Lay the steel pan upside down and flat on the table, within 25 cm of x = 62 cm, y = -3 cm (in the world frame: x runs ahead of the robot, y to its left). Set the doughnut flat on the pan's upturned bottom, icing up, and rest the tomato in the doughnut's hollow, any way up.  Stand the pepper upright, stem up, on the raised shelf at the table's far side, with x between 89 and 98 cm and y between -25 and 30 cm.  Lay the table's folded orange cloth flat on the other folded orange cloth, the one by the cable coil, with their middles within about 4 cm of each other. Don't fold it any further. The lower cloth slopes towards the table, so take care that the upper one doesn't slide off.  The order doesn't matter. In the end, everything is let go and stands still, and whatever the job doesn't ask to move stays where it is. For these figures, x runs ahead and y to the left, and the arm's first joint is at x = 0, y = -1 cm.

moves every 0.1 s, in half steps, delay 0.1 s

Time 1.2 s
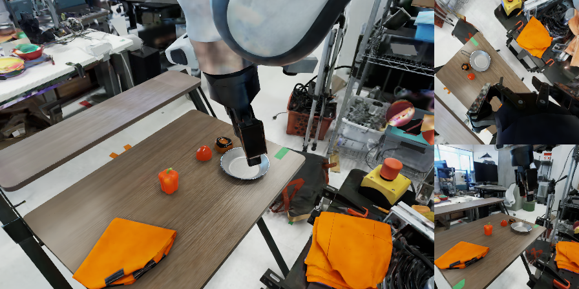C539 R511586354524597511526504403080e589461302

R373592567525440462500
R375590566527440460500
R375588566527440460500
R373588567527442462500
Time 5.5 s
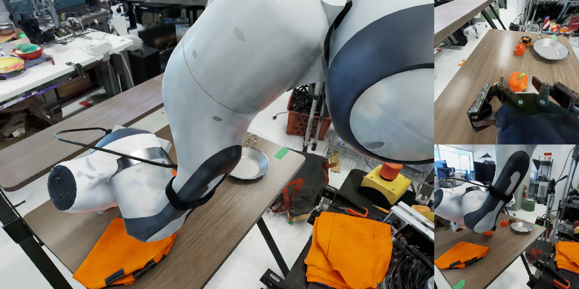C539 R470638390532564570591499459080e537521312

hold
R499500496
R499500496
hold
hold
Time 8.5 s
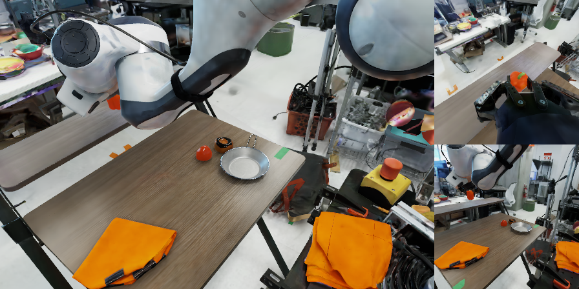C539 R432597424481565574597499526044e545516328

R444562521500482502490
R458542505500488502490
R465522496500490502490
R473510493500492502490
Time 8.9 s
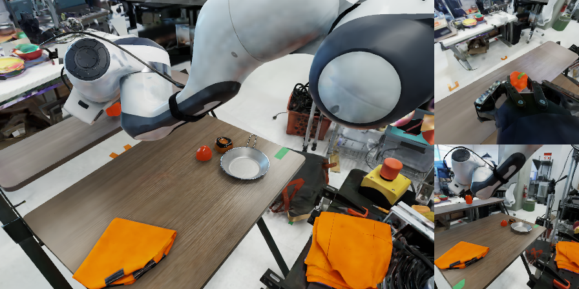C539 R427605428476565572595499532044e544531332

R479506493500492502490
R483506492500494500490
R485508492498494500490
R487510492498494500490
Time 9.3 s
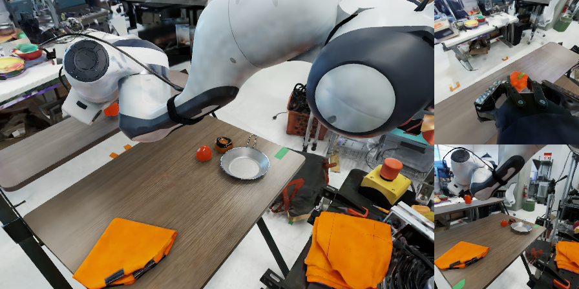C539 R426604428475564572594500533044e544534332

R489508493
R493504495
R496500497
R498498498
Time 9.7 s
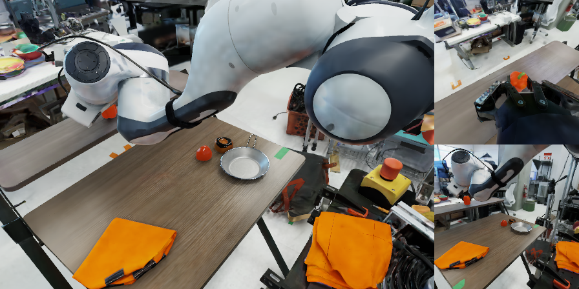C539 R424606428473565571594500535044e544536332

hold
hold
hold
R504500501
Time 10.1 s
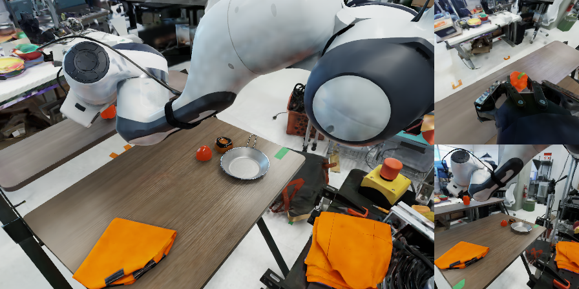C539 R424606427473565571593500536044e544536332

hold
hold
hold
hold
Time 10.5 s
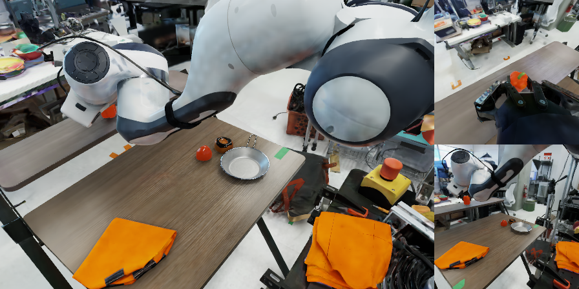C539 R424605428473565571593500536044e544536332

R502500498500500500531
R502498500500500500531
R502498500500500500531
R502498500500500500522
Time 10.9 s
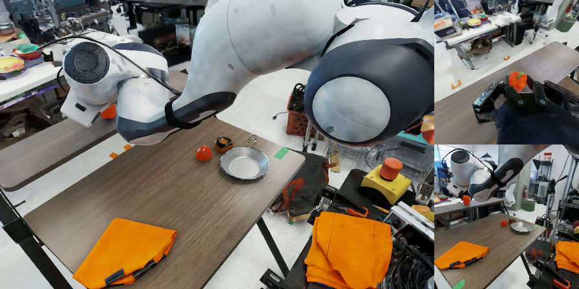C539 R424605428473564572593500536057e544536332

R506484487498502500512
R511470474498504500500
R523444447494508503500
R534420423492512501500
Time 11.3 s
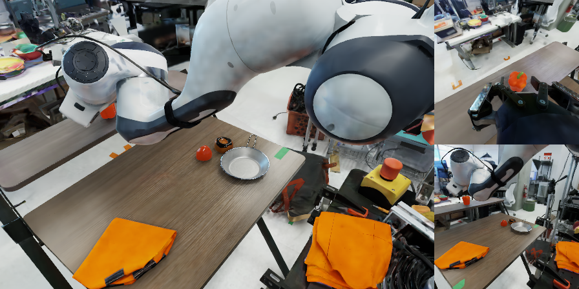C539 R424604426473564571594501535075e544533331

R551428393484524502500
R568446368476536503500
R582492352468548504500
R587528344462556505500
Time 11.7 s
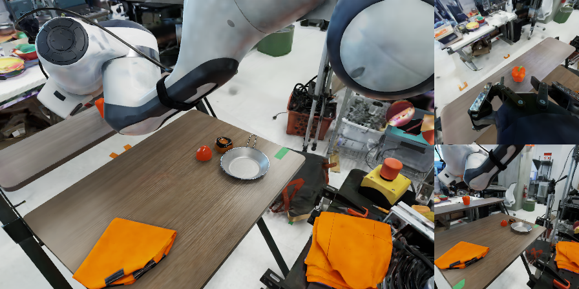C539 R425595414477568569597508525075e543517325

R584550340459560507500
R581558344459562509500
R575556347459562509500
R572552352459562509500
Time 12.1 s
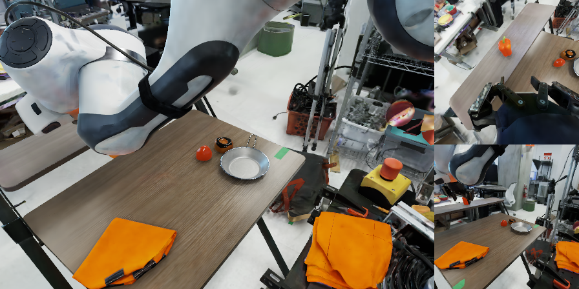C539 R433603392491580559598516493075e544507318

R570548352459560509500
R568544352461560511500
R565544350461560511500
R565542350461560509500
